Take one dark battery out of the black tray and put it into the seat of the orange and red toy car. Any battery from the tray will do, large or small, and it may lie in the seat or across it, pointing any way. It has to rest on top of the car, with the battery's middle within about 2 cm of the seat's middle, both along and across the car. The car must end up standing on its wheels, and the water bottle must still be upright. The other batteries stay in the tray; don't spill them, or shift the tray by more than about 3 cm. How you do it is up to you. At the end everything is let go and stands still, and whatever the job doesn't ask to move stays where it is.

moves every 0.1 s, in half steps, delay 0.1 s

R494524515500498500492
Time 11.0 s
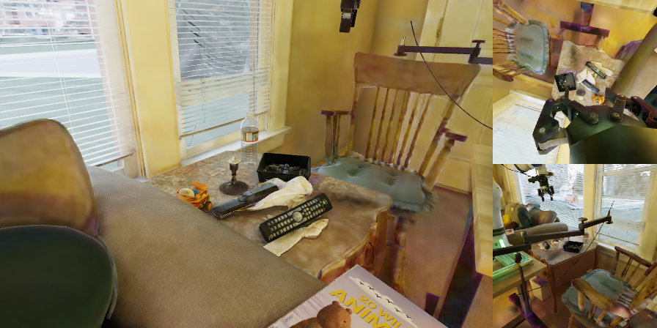C524 R555504436499599514463513408088e660401381

R489550533498496502492
R486562542498494502493
R484576554498492502491
R483580562498492502490
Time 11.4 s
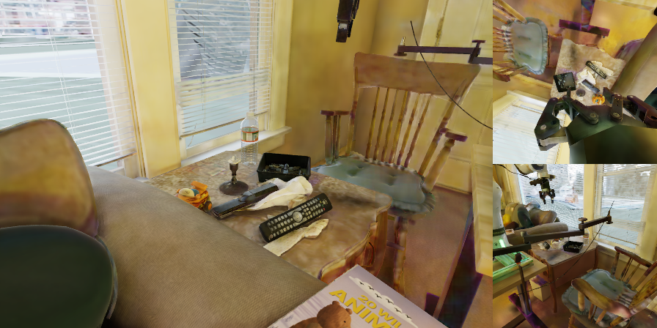C524 R554509438499599513464511408079e656401384

R481582566500490502492
R484562554500492500500
R484562554500492500491
R480562556500490502491
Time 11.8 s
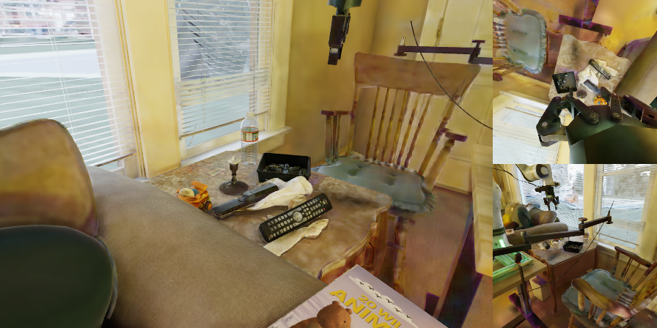C524 R552521445498599511466509406070e648401390

R475568565500490502491
R478554557500492502500
R476560559500492502490
R473564561500490502490
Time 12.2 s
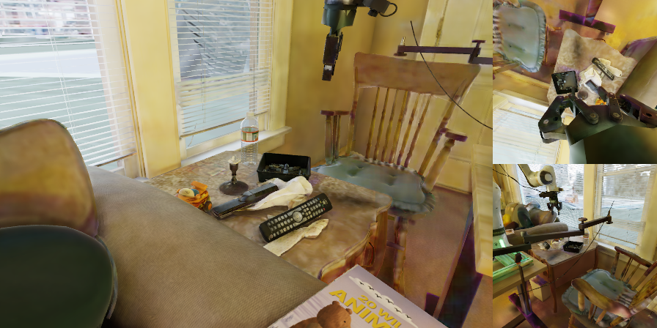C524 R551530451496600509468508405061e641403396

R472572567500490502491
R476558557500492502500
R476562559500492502491
R474564559500492502491
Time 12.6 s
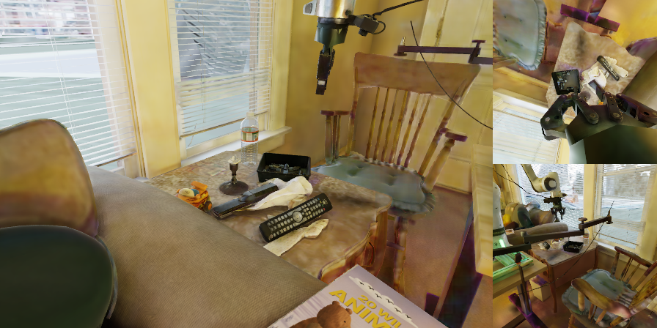C524 R549540457496600508471507405050e633406403

R471572565500490502492
R474560555500492502500
R474564557498492502490
R474568559497492504490
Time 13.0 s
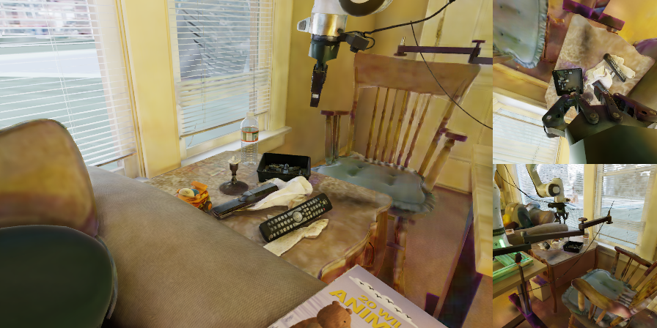C524 R547550463495600507474506404042e625411410

R471576563497492504490
R475562551497494504500
R473568551497492504494
R470570552497492506494
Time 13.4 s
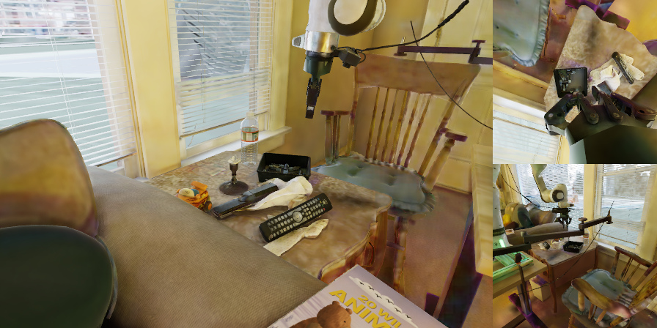C524 R545560470495600506477505403031e619417417

R468578556497492506494
R471564546497494506500
R469570546497494506500
R467574546497492506500
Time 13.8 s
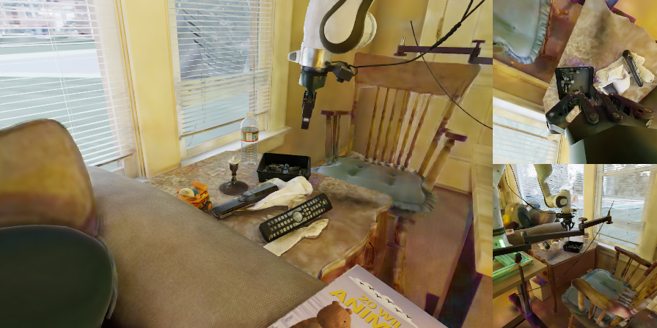C524 R544570476494600505479504402025e614424424

R467576548495492507500
R470566542495494507500
R472560539497494506500
R473552535497494506500
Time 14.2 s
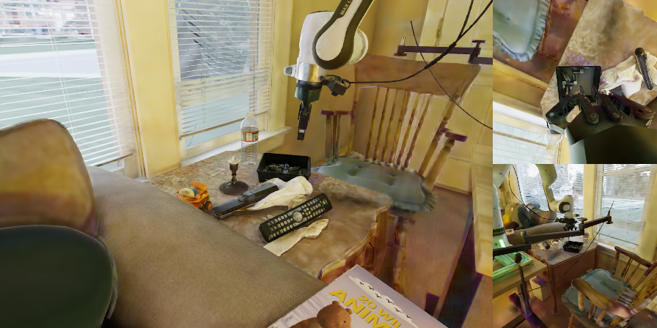C524 R542581481493600503482502402025e609433431

R474544529497494506500
R476538527497496506500
R478532525499496506500
R481526522499496506500
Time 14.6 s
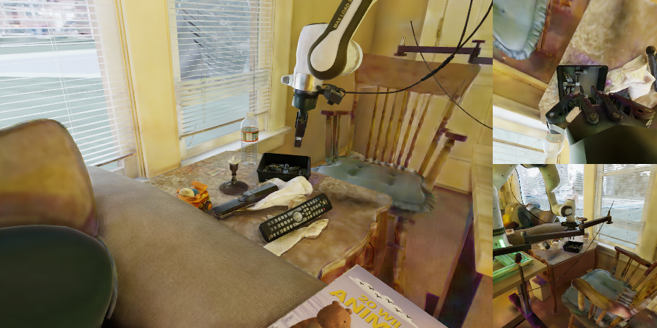C524 R540587484493600502484501401025e608438434

R481522520499496506500
R481520518499498506500
R483518518499498506500
R483520518499498506500
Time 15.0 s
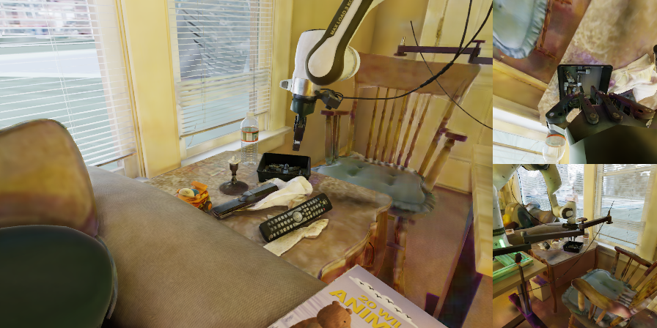C524 R540590485492600502485501401025e607441436

R486514516
R486508514
R486504512
R486500510
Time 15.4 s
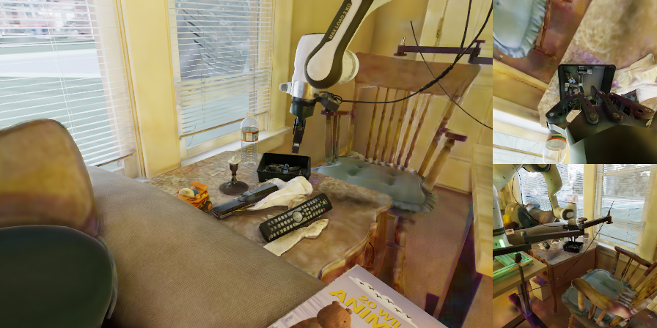C524 R539592486492600502485501401025e606443438

R487500508
R491500507
R493500505
R497502504
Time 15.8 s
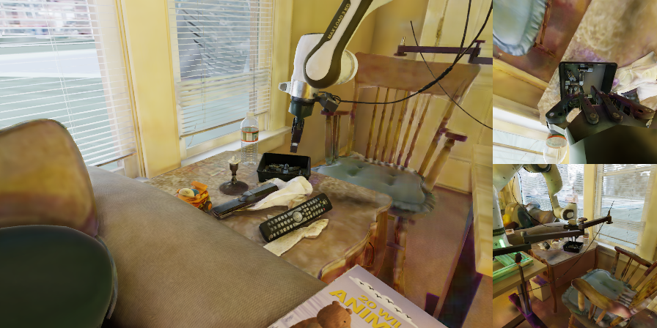C524 R538592487490600502485500401025e606444438

R498500500
hold
hold
hold
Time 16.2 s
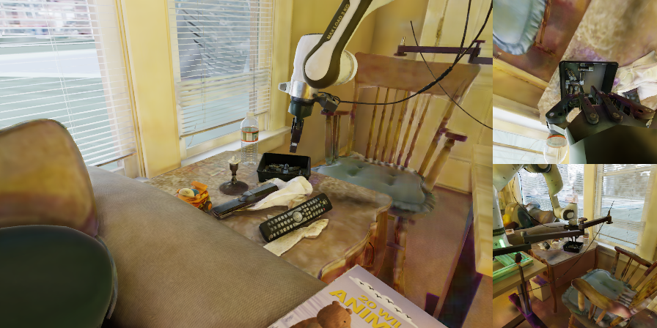C524 R537592487490599502486500401025e606444439

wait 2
R502530498
R504558499
R504578499
R502584502
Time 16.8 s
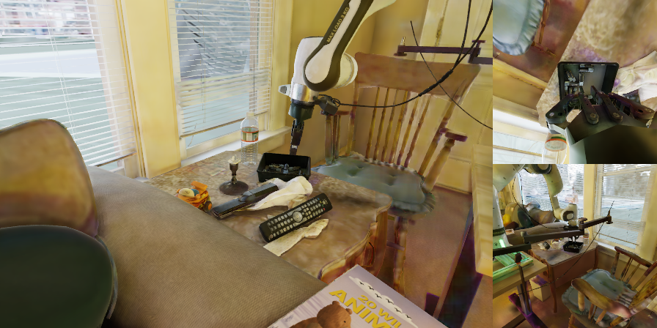C524 R538597486490599501485499401025e605447440

R499576506
R499562510
R498548512
R498538514
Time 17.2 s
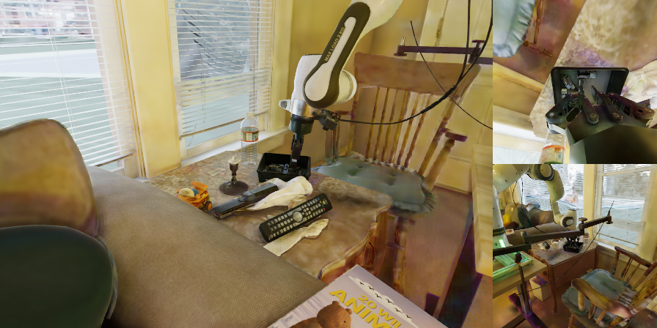C524 R538606485489599500485499401025e603454442

R498530512
R500526512
R501524510
R501522510
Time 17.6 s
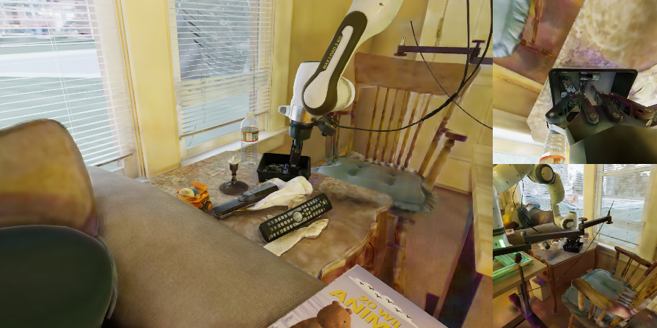C524 R538611486489599500485498401025e602458443

R501524508
R503520508
R503514508
R503508508
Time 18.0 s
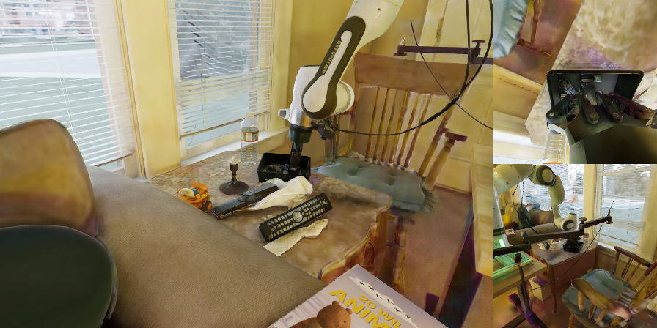C524 R538613486489599500484498401025e602460444

R503504508
R503502508
R503504506
R502504502
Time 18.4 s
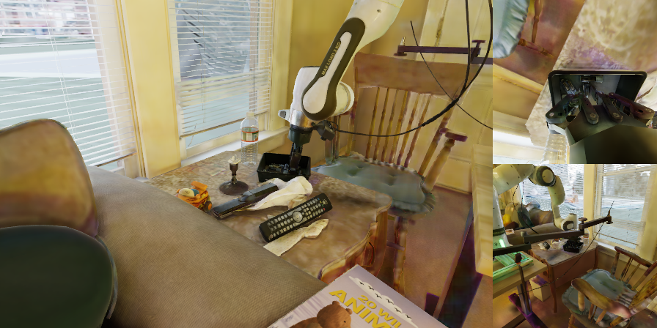C524 R538614487489599501485499401025e602461444

R500502500
hold
hold
hold
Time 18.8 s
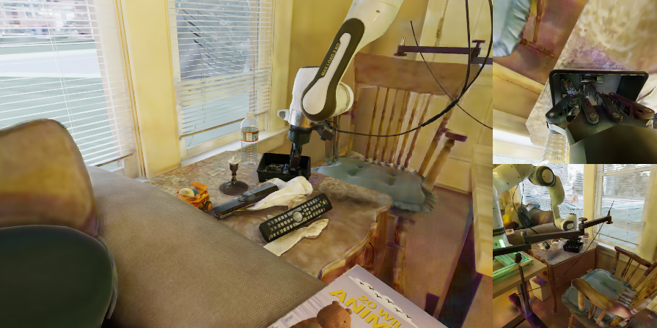C524 R538614487490599502486500401025e601461443

hold
R500502500500502500475
R500502500500502500475
R502502500500502500477
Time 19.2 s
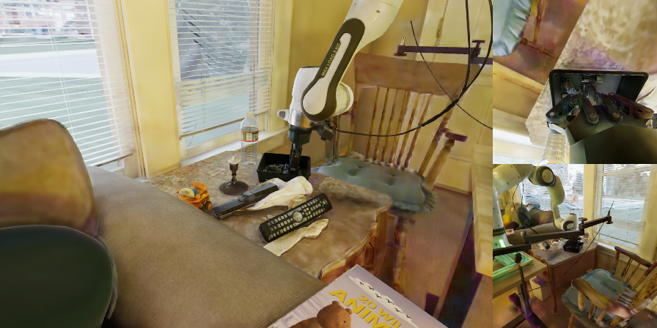C524 R538614487490599502486500401019e601461443

R502502500498502500486
R502502500498502500486
R502502500498502500486
hold
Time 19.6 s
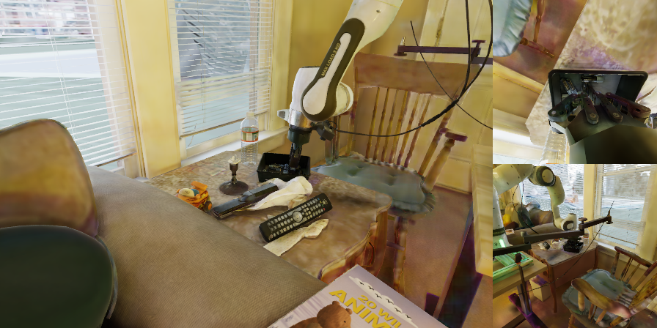C524 R538614487490599502486500401014e601461443

hold
hold
hold
R500470498
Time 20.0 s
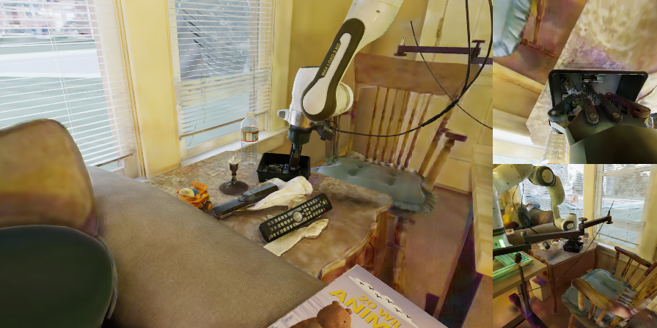C524 R538614487490599502485500401014e601461443

R499440496
R488396486498504500490
R479356477498508498490
R462336454498512498490
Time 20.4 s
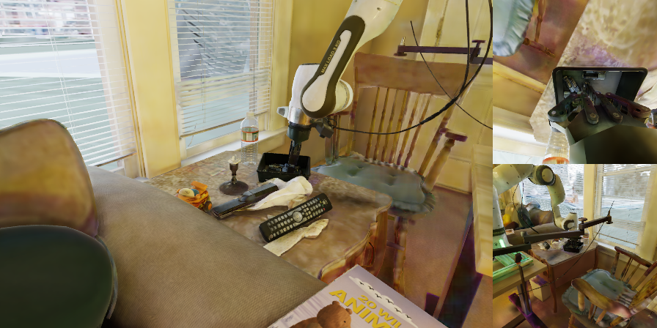C524 R536610489489599502484501401014e602459442

R477366450498508498490
R469374435499510496490
R464404426497510495490
R454422423497512495490
